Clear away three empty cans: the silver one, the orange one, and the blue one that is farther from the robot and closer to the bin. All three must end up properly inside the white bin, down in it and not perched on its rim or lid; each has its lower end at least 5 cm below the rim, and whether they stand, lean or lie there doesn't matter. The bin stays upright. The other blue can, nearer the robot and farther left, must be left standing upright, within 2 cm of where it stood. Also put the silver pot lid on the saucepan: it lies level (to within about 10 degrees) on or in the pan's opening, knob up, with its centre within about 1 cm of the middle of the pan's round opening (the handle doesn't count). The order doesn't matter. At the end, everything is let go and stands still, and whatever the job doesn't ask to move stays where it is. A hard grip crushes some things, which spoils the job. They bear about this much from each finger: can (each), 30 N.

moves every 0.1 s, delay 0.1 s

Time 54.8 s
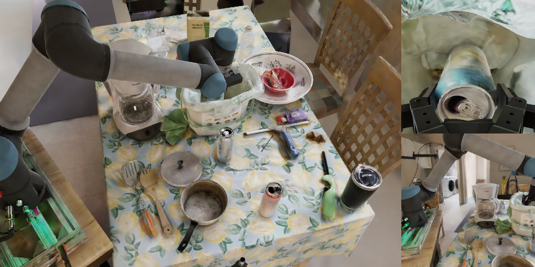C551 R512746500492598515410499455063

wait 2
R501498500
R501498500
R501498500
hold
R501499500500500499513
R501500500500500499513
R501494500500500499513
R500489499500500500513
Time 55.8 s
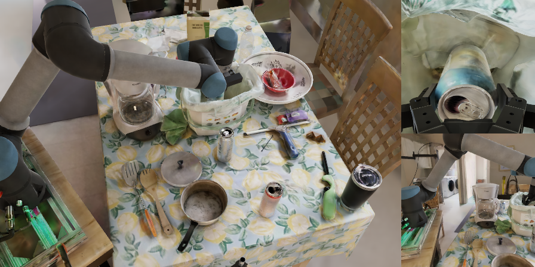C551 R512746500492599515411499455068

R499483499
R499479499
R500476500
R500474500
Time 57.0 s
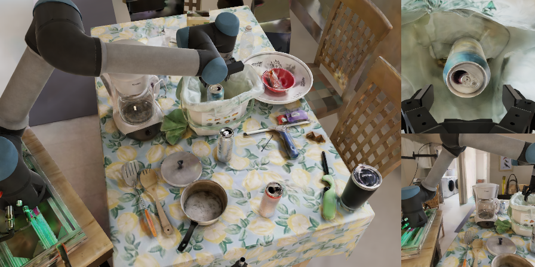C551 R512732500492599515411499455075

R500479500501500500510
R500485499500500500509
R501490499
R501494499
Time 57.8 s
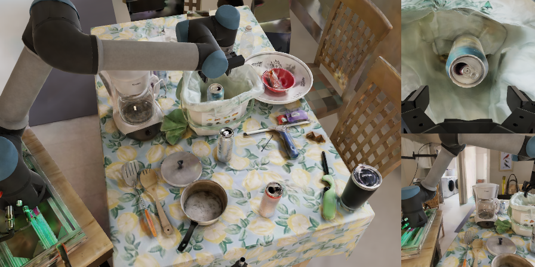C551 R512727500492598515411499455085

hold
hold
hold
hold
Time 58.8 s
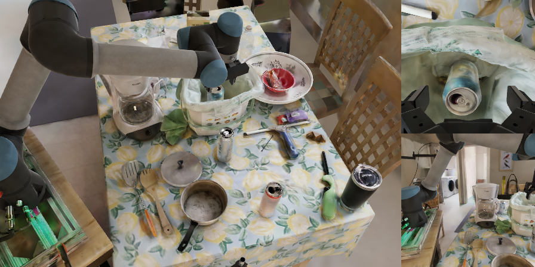C551 R517727482496599510411501455085

R510504400491500497500
R505503434494500498500
R503502455496500499500
R501502474
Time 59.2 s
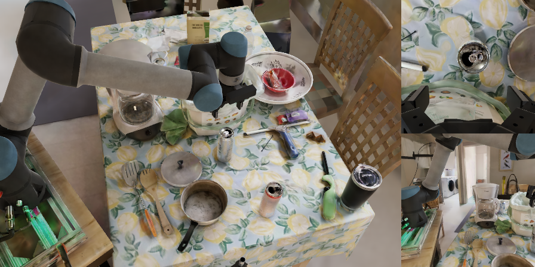C551 R520728457499600502411500455085

R500501487
R500501494
R500501497
hold
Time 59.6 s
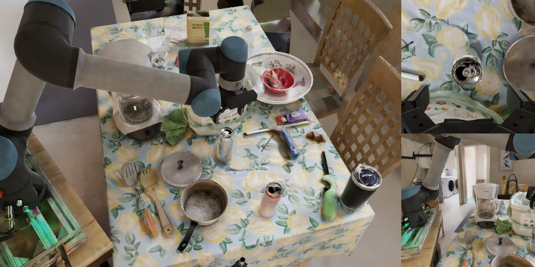C551 R520728452500600500411500455085

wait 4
R501516502
R503550502
R502583503
R500593503
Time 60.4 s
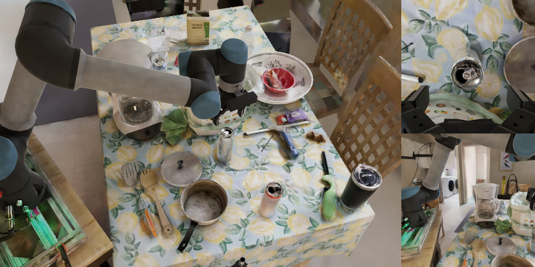C551 R521732452500600500411500455085

R499577502
R497553502
R497532502
R497518502
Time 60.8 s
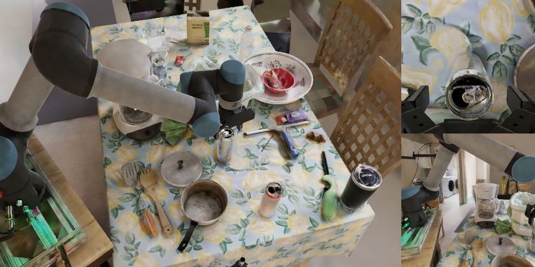C551 R521750452500600500411500455085

R498511502
R498507502
R498505502
R499503502
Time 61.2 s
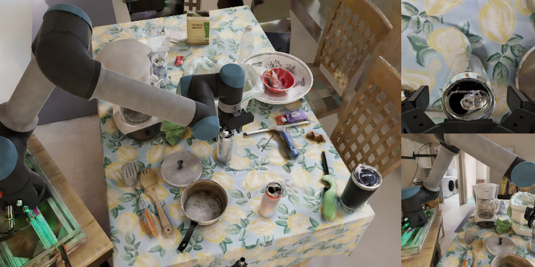C551 R521753452500600500411500455085

R499502501
hold
hold
hold
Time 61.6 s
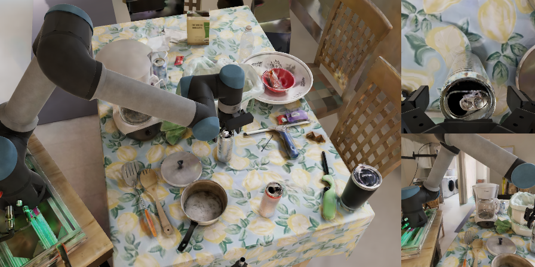C551 R521754452499600500411500455085

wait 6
R500498500500500500469
R500498500500500500469
R500498500500500500469
R501498500
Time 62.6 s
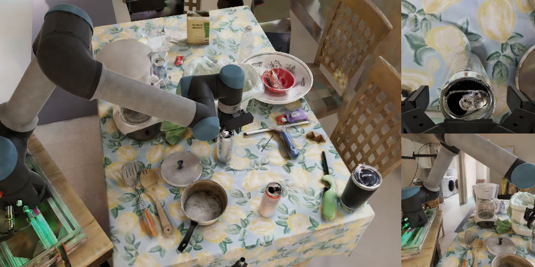C551 R520754452499600500411499455078

R501498500500500499483
R501498500
R501498500
hold
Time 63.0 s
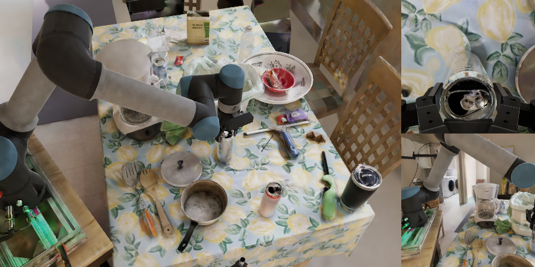C551 R521753452499600500411500455054

hold
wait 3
R501493502
R503472506500502500500
R504442512500505500500
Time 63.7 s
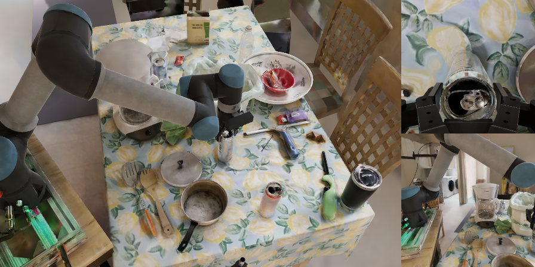C551 R521753452500600500411500455054

R504408518500509500500
R499378523500511500500
R498397519500510500500
R490386520500510500500
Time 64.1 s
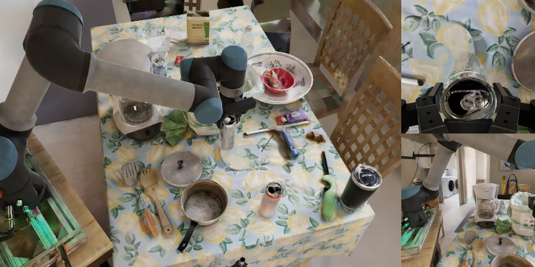C551 R522735456500600500408500461054

R483384519500510500500
R478386517500510500500
R479403514500508500500
R484431510500506500500
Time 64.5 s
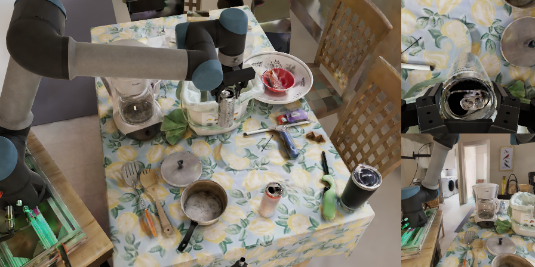C551 R518708460500600500405500469054

R489458506500504500500
R494477504
R497488502
R499494502
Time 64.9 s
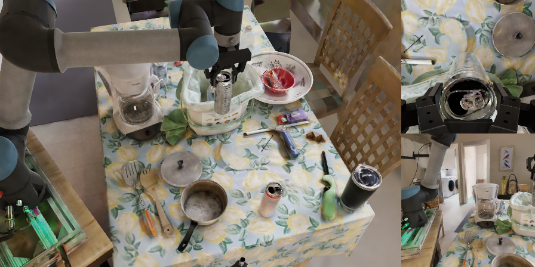C551 R515696461500600500404500472054

R500496501
R500497501
hold
hold
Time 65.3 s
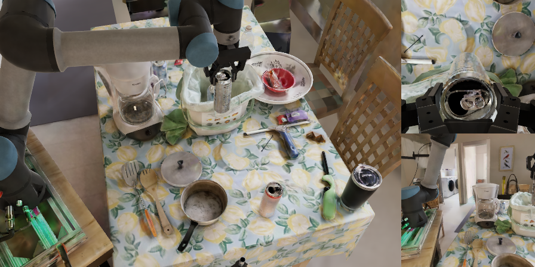C551 R515694462500600500404500473054

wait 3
R496501507
R485501525500504500500
R471501548500508500500
R457502566500512500500
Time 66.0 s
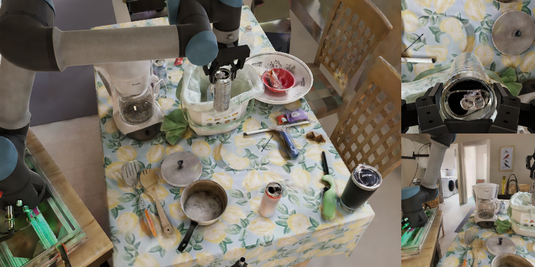C551 R514694464500600500404500474054

R450502574500514500500
R453502565500513500500
R465502546500509500500
R478502528500506500500
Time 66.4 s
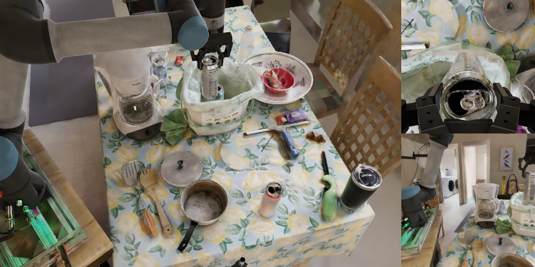C551 R504694480500600500401500484054

R488502514500503500500
R494502507
R497502503
R498503501
